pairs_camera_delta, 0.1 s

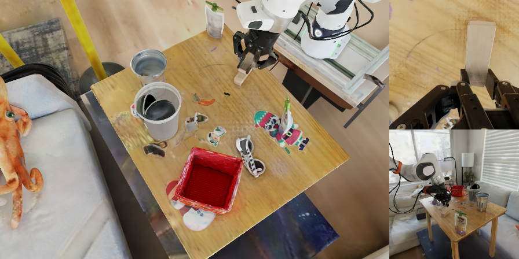R 146 -183 883, -23 47 85, 83 56 -9, 27. Camera 775, -1 -46 -89

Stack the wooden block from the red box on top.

position x=-7 y=+6 z=+0 rotation rx=-0.3 ry=-0.6 rz=+1.1 grip=-27
